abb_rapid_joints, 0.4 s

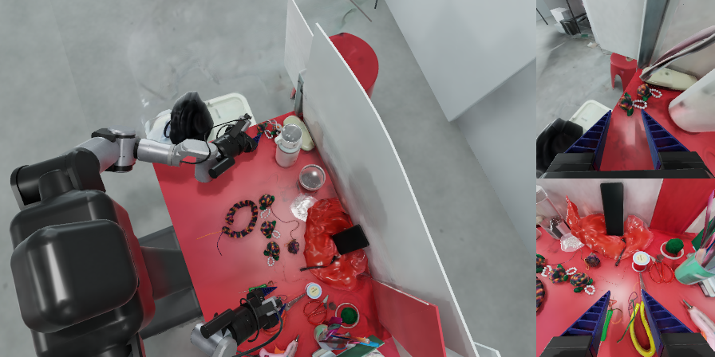R joints 7 -52 29 -128 3 47 -39, 355 -246 105, 76 10 -64, 14 -99 0, 58. L joints -17 32 -28 -92 -21 61 13, 487 340 71, 73 39 -56, 48 -88 0, 56. Camera 366 -113 1284, 8 21 -97, 93 -36 0
T_ROB_R: MoveAbsJ [7.2,-51.7,28.5,-128.3,3.0,47.2,-38.7], vmax, fine, tool0;
T_ROB_R: g_MoveTo 57.6;
T_ROB_L: MoveAbsJ [-17.1,32.1,-28.1,-91.5,-21.0,61.4,13.0], vmax, fine, tool0;
T_ROB_L: g_MoveTo 56.3;

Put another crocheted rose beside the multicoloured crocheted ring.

T_ROB_R: g_MoveTo 57.5;
T_ROB_L: MoveAbsJ [-18.3,31.6,-28.0,-87.6,-21.5,58.7,12.1], vmax, fine, tool0;
